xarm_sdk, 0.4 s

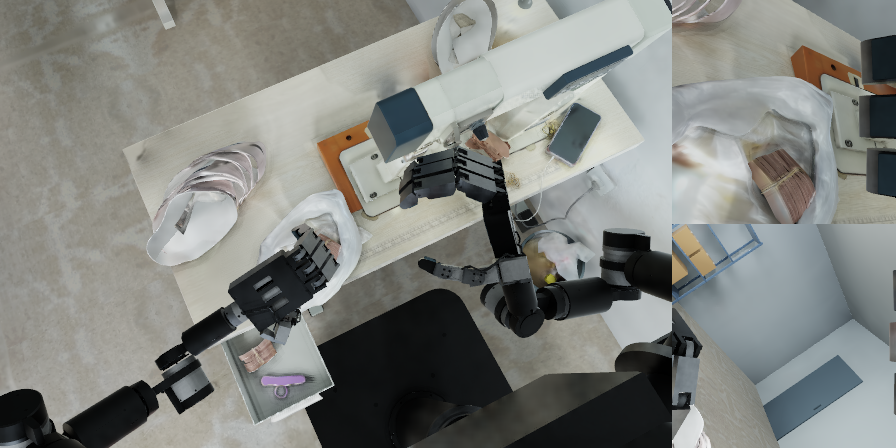R 294 -39 447, 26 92 -31, -96 20 -21, 80, tips -112 -54 138, -135 -143 137, -110 -163 136, -85 -182 129. L 380 134 149, 42 -18 -89, 62 -65 43, 58, tips -110 60 135, -119 126 134, -94 145 135, -69 162 128. Camera 164 165 1211, 26 -12 -96, -43 -90 0
right.set_servo_cartesian([294.0, -39.1, 446.8, -145.1, 68.2, -68.8])
right.set_gripper_position(597)
right.move_thumb(-112.0, -54.2, 138.0)
right.move_index(-135.0, -143.4, 136.7)
right.move_middle(-109.9, -163.4, 136.3)
right.move_ring(-84.8, -181.8, 128.7)
left.set_servo_cartesian([379.8, 134.5, 149.2, 154.0, -9.4, 48.2])
left.set_gripper_position(430)
left.move_thumb(-109.6, 60.2, 134.8)
left.move_index(-119.4, 126.0, 133.9)
left.move_middle(-94.2, 144.6, 134.9)
left.move_ring(-69.5, 162.4, 128.0)

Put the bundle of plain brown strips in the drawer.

right.set_servo_cartesian([296.5, -38.2, 444.0, -146.1, 68.2, -70.0])
right.set_gripper_position(592)
right.move_thumb(-112.3, -54.9, 137.5)
right.move_index(-135.6, -144.1, 136.5)
right.move_middle(-110.1, -163.6, 136.3)
right.move_ring(-85.1, -182.3, 128.6)
left.set_servo_cartesian([383.2, 113.2, 139.2, 159.6, -7.9, 48.3])
left.set_gripper_position(627)
left.move_thumb(-109.8, 53.2, 138.9)
left.move_index(-137.5, 147.6, 135.1)
left.move_middle(-112.3, 167.7, 135.4)
left.move_ring(-86.5, 185.8, 128.7)
